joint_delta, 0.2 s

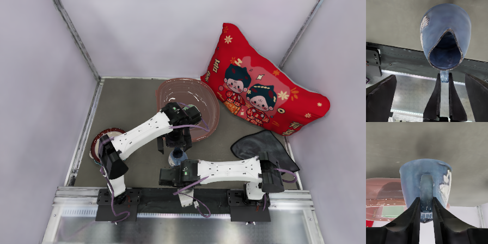R joints 87 96 78 -68 18 -107, 102 18 145, 29 6 -96, -24 97 -1, 15. L joints -55 104 105 -93 -8 -64, 168 51 200, 8 11 -99, 16 -98 -9, 87. Camera -141 22 977, 50 -1 -87, 1 -100 2

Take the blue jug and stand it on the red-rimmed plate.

R500500500500500500485 L502501483519567489501
